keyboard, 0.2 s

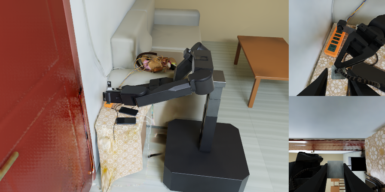R -252 1116 1587, -67 0 -74, 0 100 0, 28. L -253 1077 1560, -10 62 78, 99 1 13, 35. Camera 1239, 0 56 83, 100 0 0

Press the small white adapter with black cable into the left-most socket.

R> x14 L> d1 f1 w2
